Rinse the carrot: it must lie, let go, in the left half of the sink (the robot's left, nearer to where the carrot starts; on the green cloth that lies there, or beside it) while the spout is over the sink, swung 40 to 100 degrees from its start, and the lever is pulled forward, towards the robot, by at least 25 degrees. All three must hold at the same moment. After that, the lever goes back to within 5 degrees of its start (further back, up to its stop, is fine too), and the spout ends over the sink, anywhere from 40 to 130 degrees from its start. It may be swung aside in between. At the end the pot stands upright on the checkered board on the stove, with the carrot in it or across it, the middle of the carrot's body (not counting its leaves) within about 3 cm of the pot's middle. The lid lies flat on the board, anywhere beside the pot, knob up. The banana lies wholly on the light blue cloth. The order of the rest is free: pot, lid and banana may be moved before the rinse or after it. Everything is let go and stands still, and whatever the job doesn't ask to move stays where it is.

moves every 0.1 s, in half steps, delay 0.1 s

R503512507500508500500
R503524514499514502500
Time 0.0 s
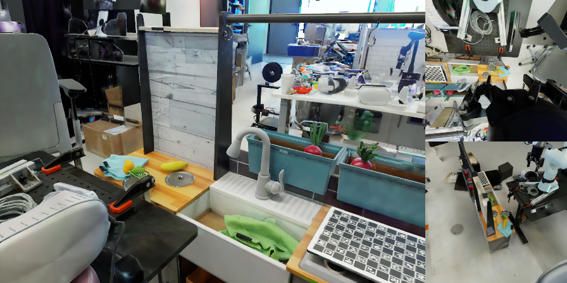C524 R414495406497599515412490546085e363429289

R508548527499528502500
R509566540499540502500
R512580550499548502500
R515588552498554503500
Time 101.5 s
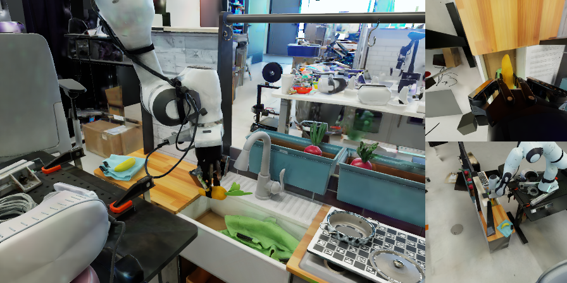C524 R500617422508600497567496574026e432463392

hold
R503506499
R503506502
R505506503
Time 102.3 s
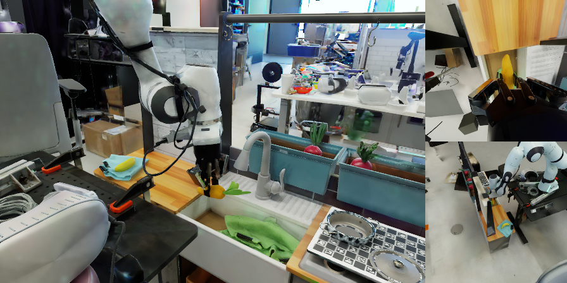C524 R499616422508600497568497574026e431462391

R505506503
R505492489501496498490
R504478473499494497490
R504450445498488496490
R503424417499482494490
R511400396497476493490
R517384383499472494490
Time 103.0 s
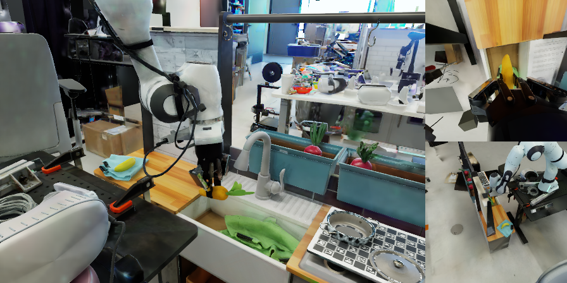C524 R502611414510599495565497576026e431457388

R534394394499474494490
R544412411501476496490
R554432428501478496490
R563454446499480497490
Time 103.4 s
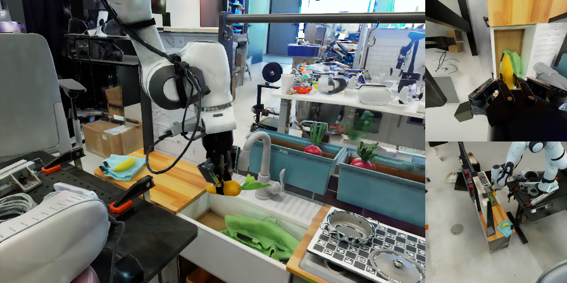C524 R509600401513599495559496581026e432449381

R573470458499480497490
R583480467498482499490
R564486481498484499490
R570492483498484499490
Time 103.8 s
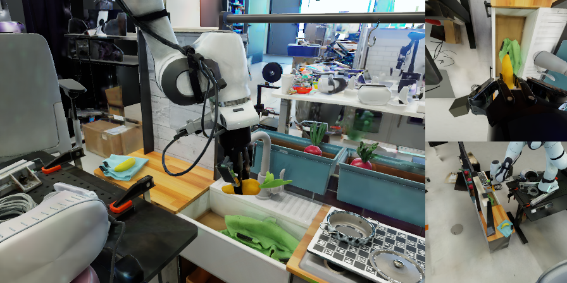C524 R519595394516599496554495584026e436447376

R577498483497482501490
R590502479496482499490
R575504483497484501490
R578504481497484498490
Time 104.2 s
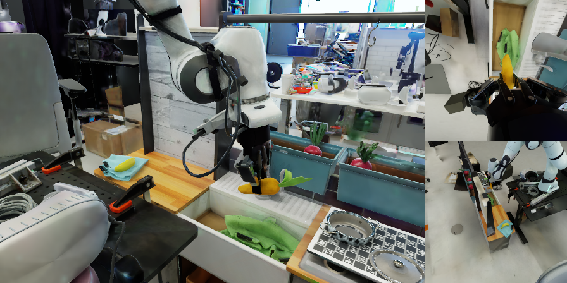C524 R529593392517598496550495586026e440449374

R583504482497482498490
R593504481497480498490
R575504486497482501490
R581504485497482501490
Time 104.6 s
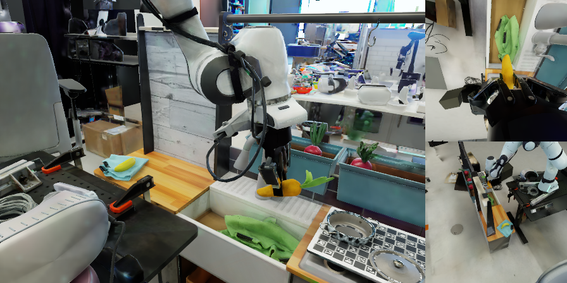C524 R540593389520598496546495589026e444453373

R585504486497482501490
R595504485498480499490
R576506489498484499490
R580506487498482499490
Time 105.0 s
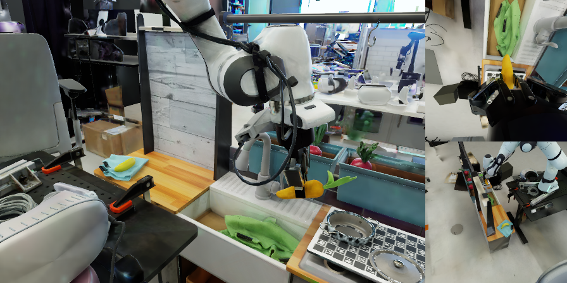C524 R553592385521598496541495591026e449458370

R584506487498482499490
R595504485498480499490
R577504487497484501490
R582506486498484499490
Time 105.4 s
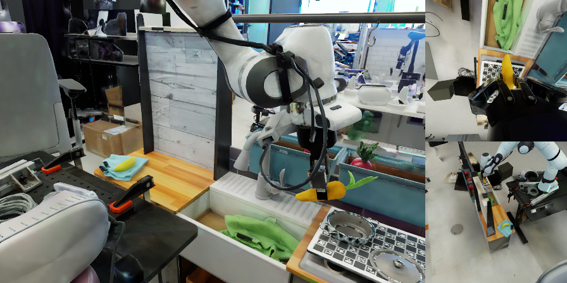C524 R564591383523597496536496593026e454464367

R588506485498482499490
R583506489498482499490
R580510487498484499490
R577516487498484499490
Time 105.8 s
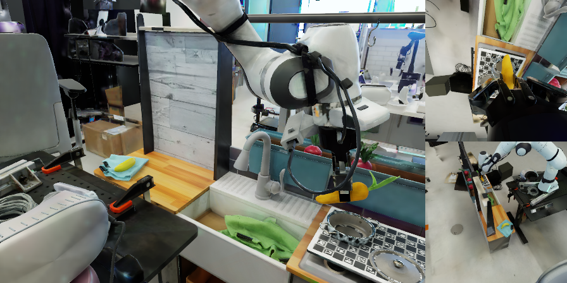C524 R573591381524597496532496595026e457470365

R562534491498486499490
R551550493498488499490
R534560497500490500490
R524560500500490500490
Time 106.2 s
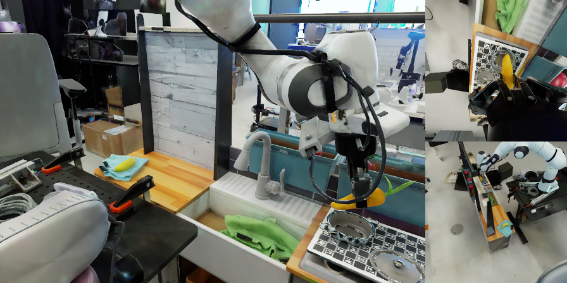C524 R580595379525597496529496596026e461479362

R518552502500492500490
R516540501500492500490
R514526500500492500490
R513520499500492500490
